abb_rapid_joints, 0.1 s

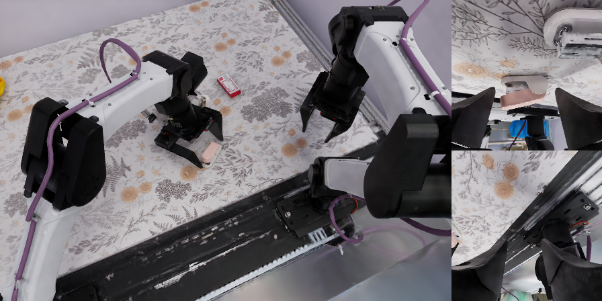R joints -25 62 51 -79 0 30, 116 -337 130, 2 -1 -100, -81 -58 -1, 49. L joints -53 142 120 -69 16 -86, 223 -117 26, -20 -13 -97, 55 -84 0, 86. Camera -124 -12 690, 43 -19 -88, -41 -91 0
T_ROB_R: MoveAbsJ [-25.1,61.8,50.9,-79.0,-0.5,29.6], vmax, fine, tool0;
T_ROB_R: g_MoveTo 48.8;
T_ROB_L: MoveAbsJ [-52.5,141.9,120.2,-69.5,15.7,-86.1], vmax, fine, tool0;
T_ROB_L: g_MoveTo 86.1;

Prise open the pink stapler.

T_ROB_R: MoveAbsJ [-18.8,62.0,50.5,-78.3,-0.4,35.9], vmax, fine, tool0;
T_ROB_R: g_MoveTo 49.8;
T_ROB_L: MoveAbsJ [-52.6,140.3,126.6,-77.3,15.1,-85.8], vmax, fine, tool0;
T_ROB_L: g_MoveTo 86.5;
